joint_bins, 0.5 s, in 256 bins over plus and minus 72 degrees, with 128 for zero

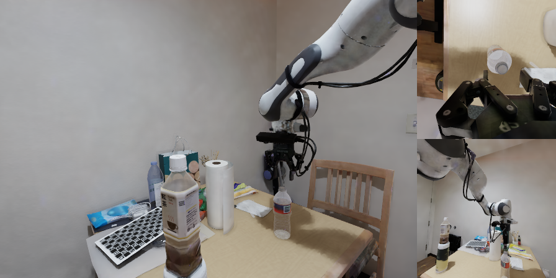R joints 3 23 -24 -104 13 125 54, 605 -202 250, -1 1 -100, 98 17 0, 60. Camera 173 463 515, 80 -59 -14, -60 -80 -4

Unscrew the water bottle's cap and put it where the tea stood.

127 132 130 127 130 133 127 172
